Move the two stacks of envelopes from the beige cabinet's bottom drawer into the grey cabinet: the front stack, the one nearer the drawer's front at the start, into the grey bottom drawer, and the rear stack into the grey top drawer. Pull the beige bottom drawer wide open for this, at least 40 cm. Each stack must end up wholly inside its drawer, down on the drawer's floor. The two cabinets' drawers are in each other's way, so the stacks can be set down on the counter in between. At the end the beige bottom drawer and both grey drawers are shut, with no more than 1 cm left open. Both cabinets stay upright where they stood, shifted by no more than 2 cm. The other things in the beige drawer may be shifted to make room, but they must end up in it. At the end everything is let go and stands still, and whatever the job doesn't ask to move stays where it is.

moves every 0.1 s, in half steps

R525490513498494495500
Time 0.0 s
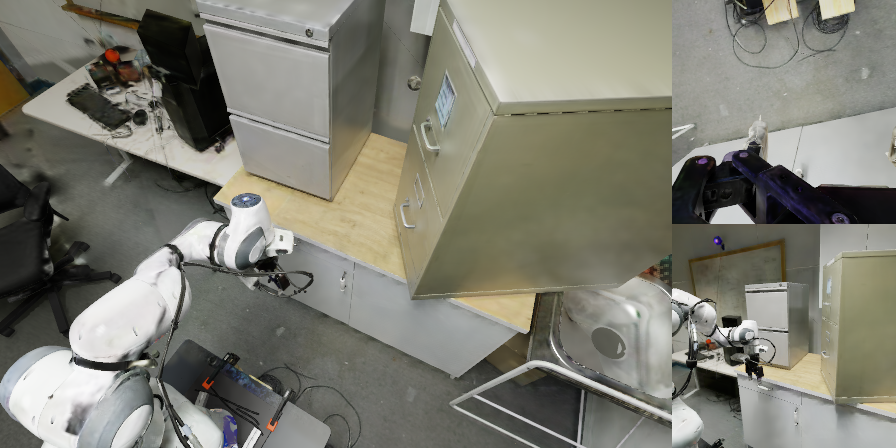C555 R452751365506599485427514566082e407646270

R550478526498486490500
R575468538496480483500
R569472536497482488500
R577470539495482487500
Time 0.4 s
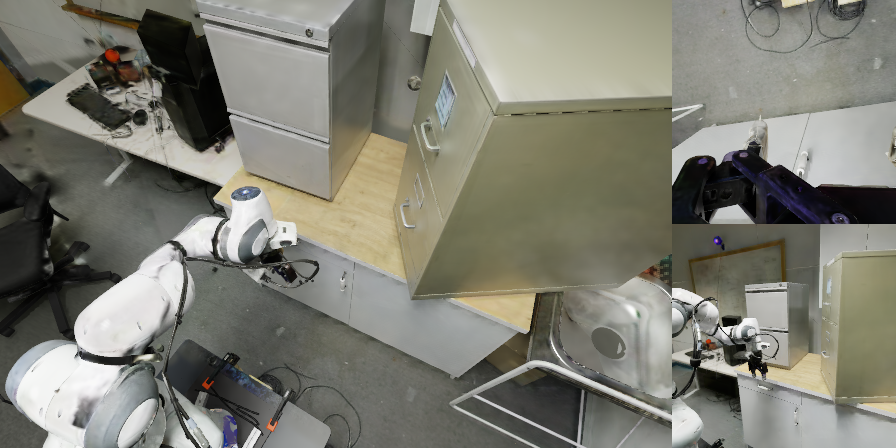C555 R459748369513598485423519561082e408646272

R585470541495480487500
R594464545494476484500
R578470536495480487500
R579470538493480486500
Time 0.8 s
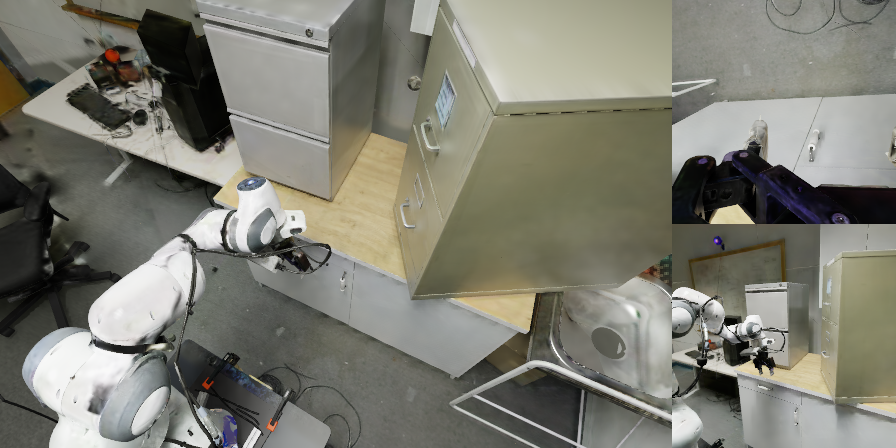C555 R469744375521597486419526553082e411646277

R583468540494480484500
R592464544493478482500
R578470536495482487500
R581472539495480487500
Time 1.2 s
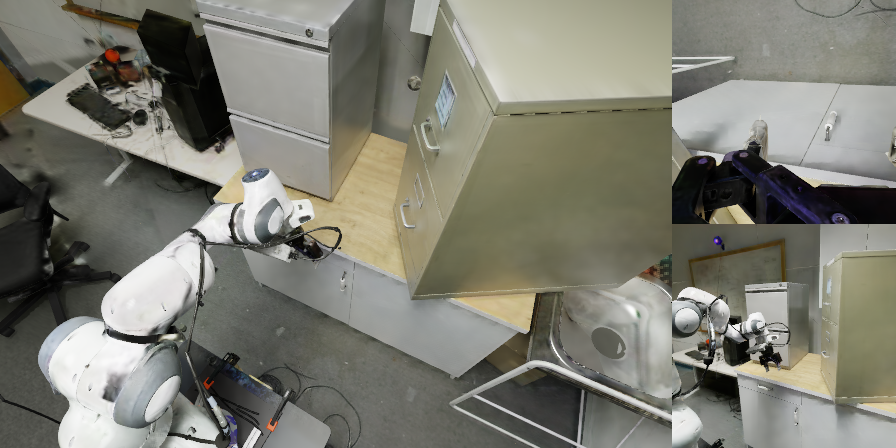C555 R479740380530594486417533546082e414647281

R587470541493480486500
R595466547494476482500
R579472540495482487500
R580472541495480487460
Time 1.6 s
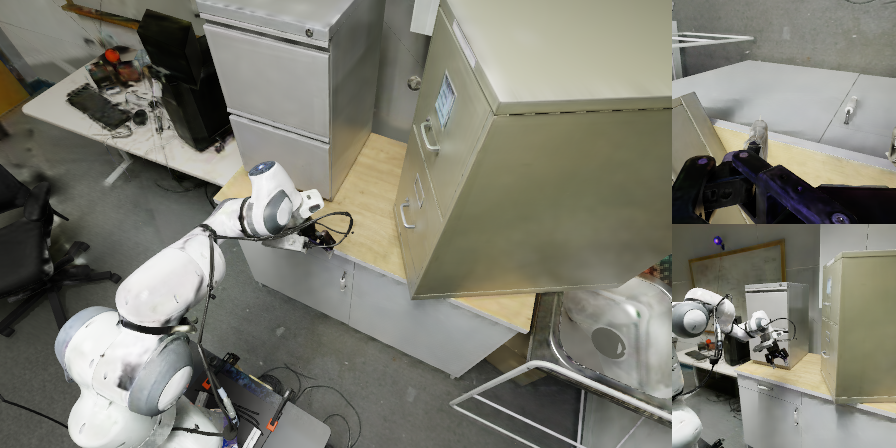C555 R489736385538592487416540537080e418648286

R586470543494478484460
R597466548494476482460
R581472539496482485463
R582472542496482485473
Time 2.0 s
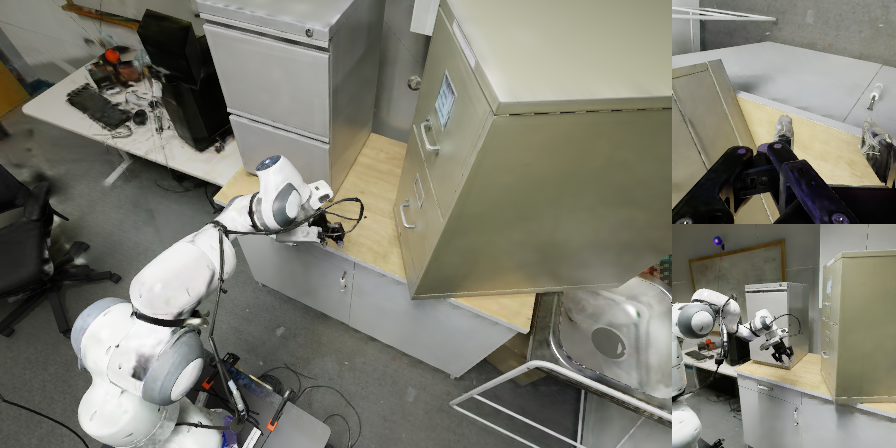C555 R500732390545588489416546529044e421649290

R586470543496480485483
R594466549494476482492
R580472541495480487500
R582474542496480485500
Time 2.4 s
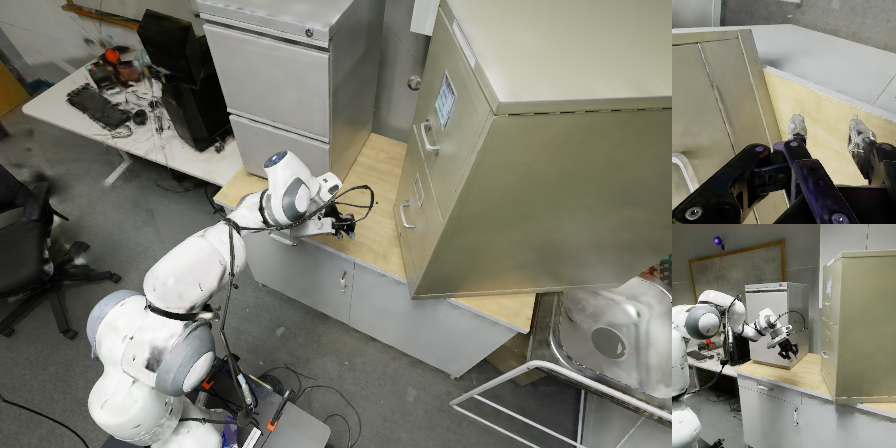C555 R510728395552585492418553521032e424651293

R588472544494480484500
R597468548494478482500
R580474541496482485500
R584474542496482485500
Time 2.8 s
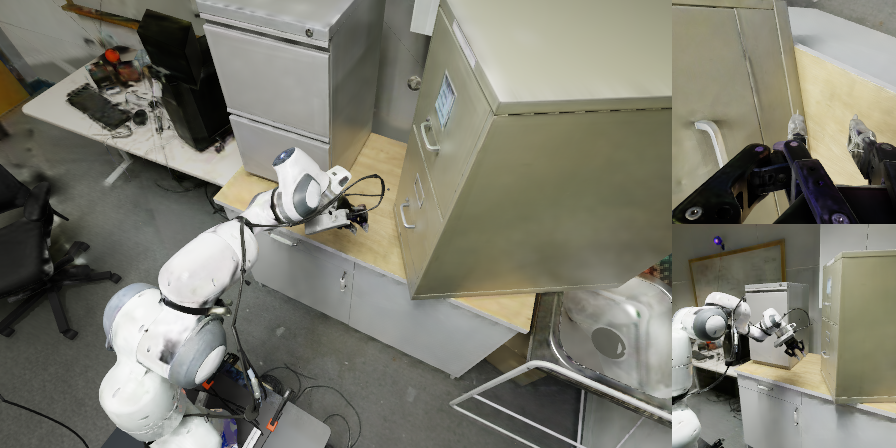C555 R520725400559581496420559513032e428653297

R588472544494480484500
R593468546494478482500
R580472541496482485500
R576476537495484487500
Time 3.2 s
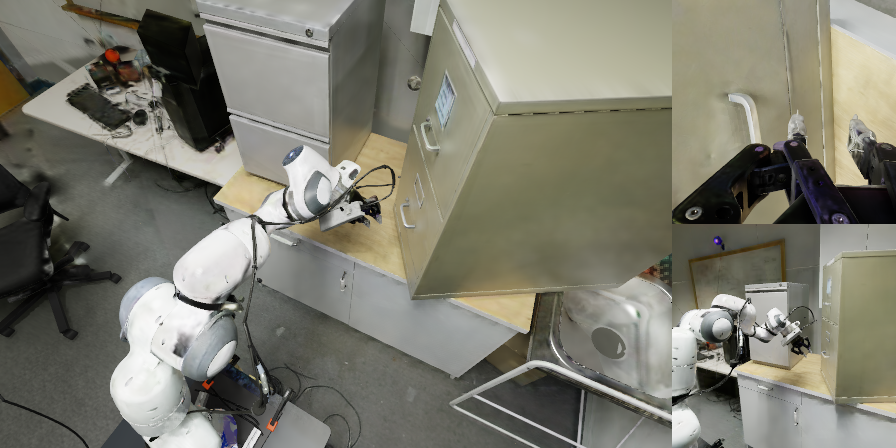C555 R530722405564577499423564505032e432655301

R568478535495484487500
R562478533497486488500
R555480528496488490500
R549482523497490492500
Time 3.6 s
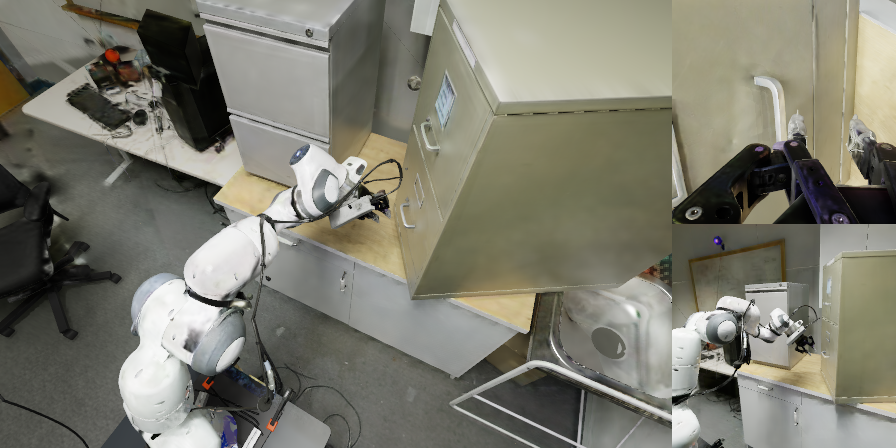C555 R537720408567574502426567501032e435657303

R543484521497490492500
R540484519497490492500
R538486518497492492500
R536486518497492492500
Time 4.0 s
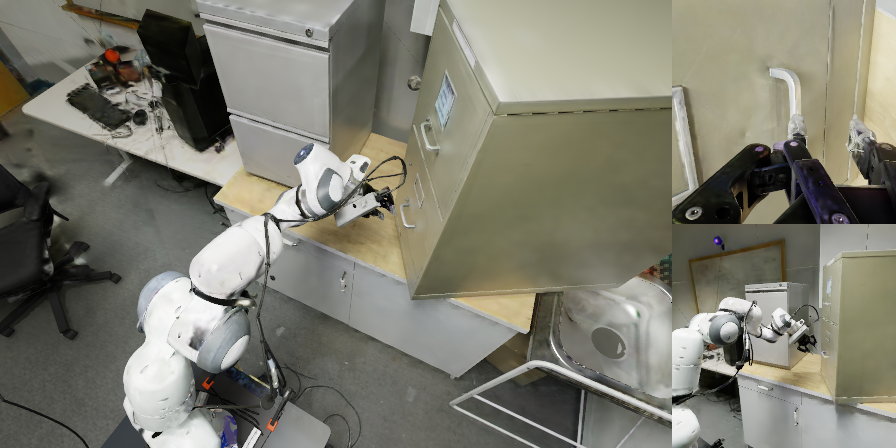C555 R540719410568573503427569498032e436658305

R537486516497492492500
R531488513499492493500
R527490509498494495500
R523490508498496495500
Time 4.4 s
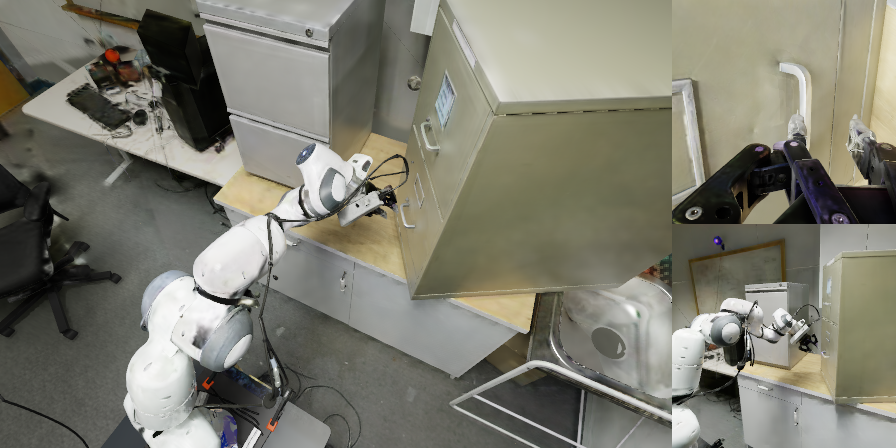C555 R542718411569572504428569497032e437659306

R519490506498496495500
R517492505
R517492505
R515494506
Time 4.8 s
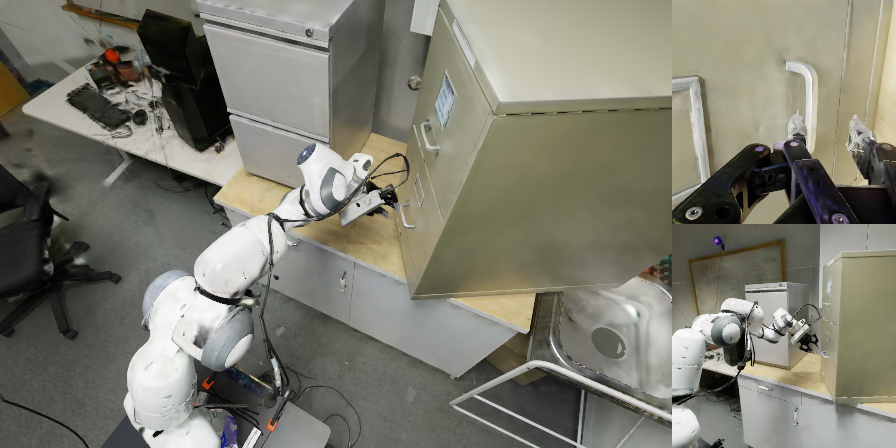C555 R543718412570571504429571496032e437660306

R511496505
R506498502
hold
hold
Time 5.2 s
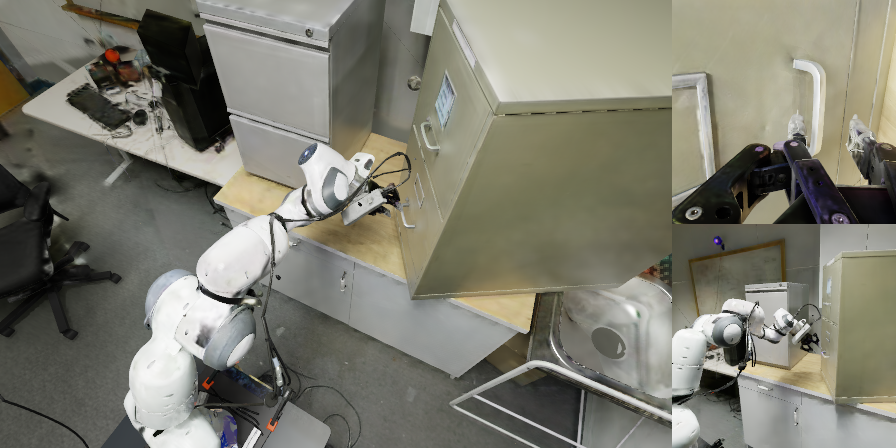C555 R544717412571570505430571495032e438660307

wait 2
R513512501
R525524502
R534530502
R535532504
R531526504
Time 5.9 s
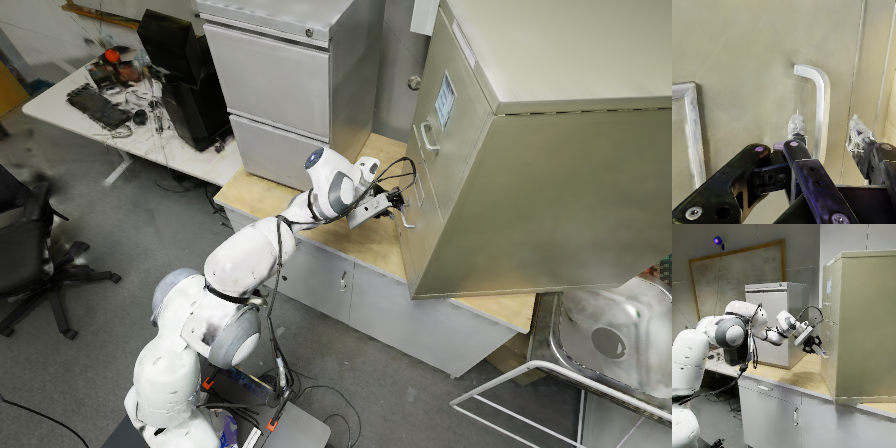C555 R549721412571570505430571495032e440662308

R524520506
R519516506
R517512505
R516512504
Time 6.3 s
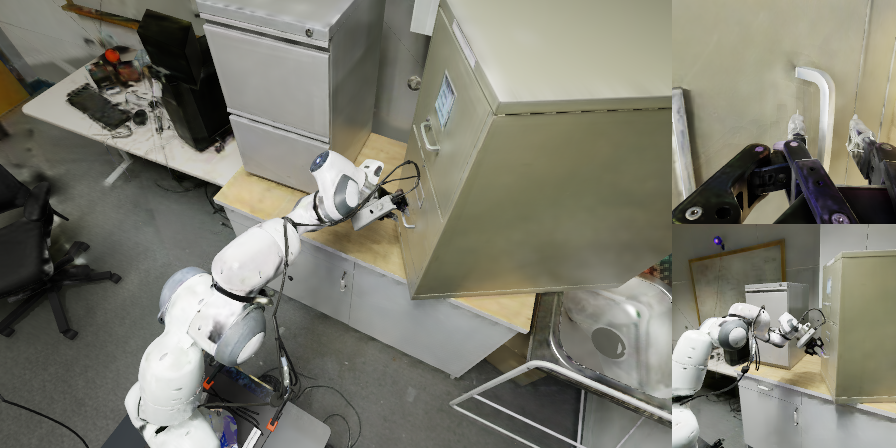C555 R551724412571570505430571495032e442664309

R516512504
R514512504
R510508502
R506504502
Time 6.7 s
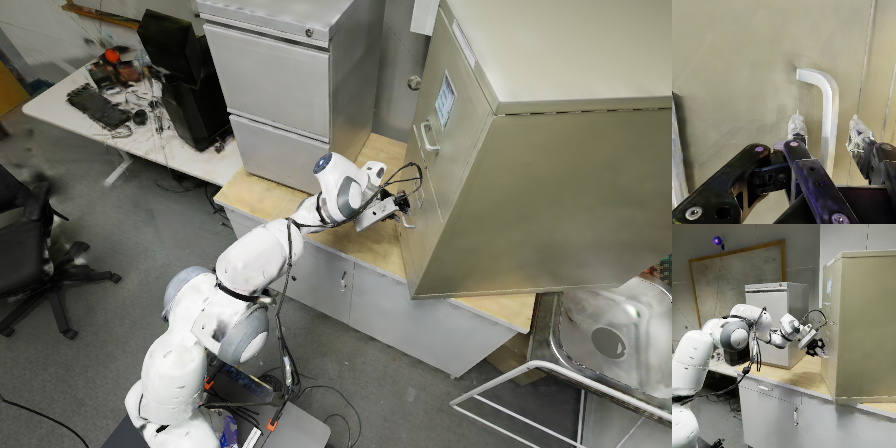C555 R553726413571570505430571495032e443665310

hold
hold
R502498501500500500468
R500500500500500500468
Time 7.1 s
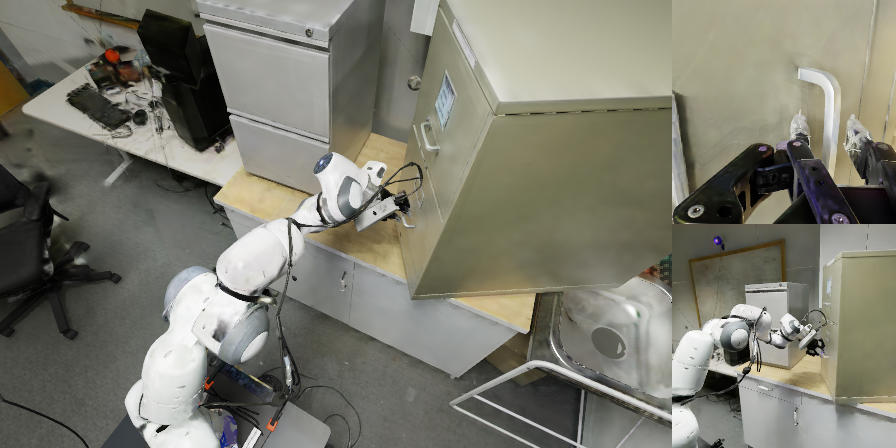C555 R553726413571570505430571495023e443665310

R500500500500500500472
R500502500499500502482
R502498501502500501488
R502498501502500501488
R503498499502500501488
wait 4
R491498501
R478498500
R451498497
R424498496
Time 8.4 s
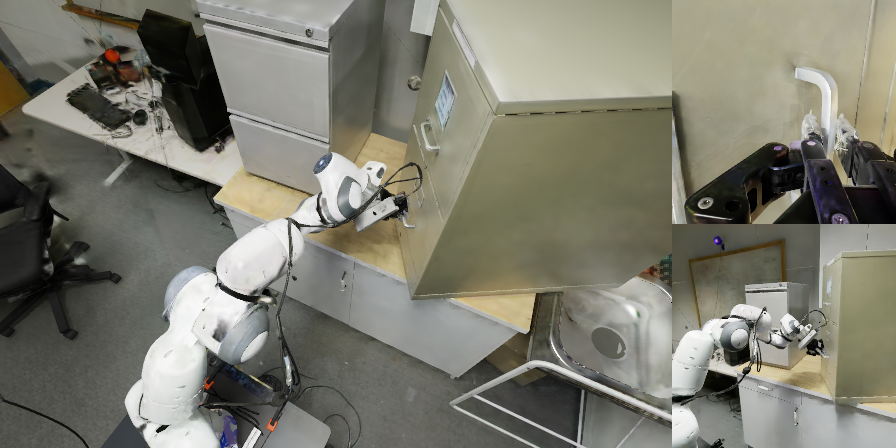C555 R553726413571570505430571495012e443665310

R393498491501500503490
R363498489499500506490
R340498488499502508490
R352498489499502508490
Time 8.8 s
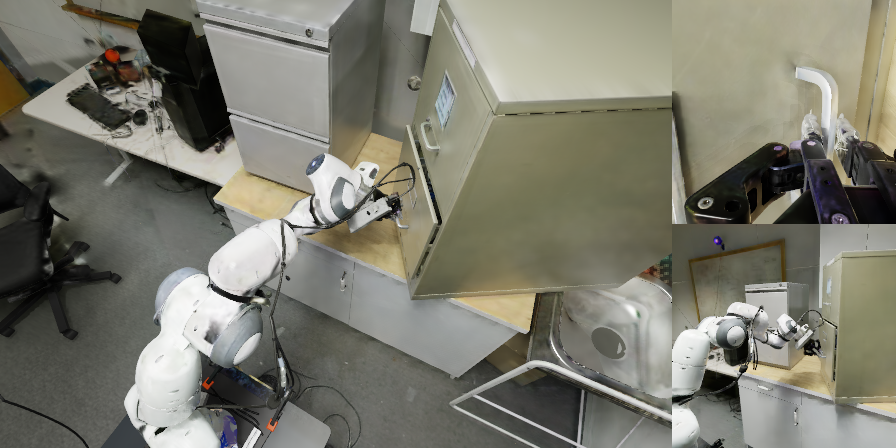C555 R547726412570571506429570494012e440662308

R374498490499502508490
R367498491501502509490
R357498489500504511490
R340498488500504511490
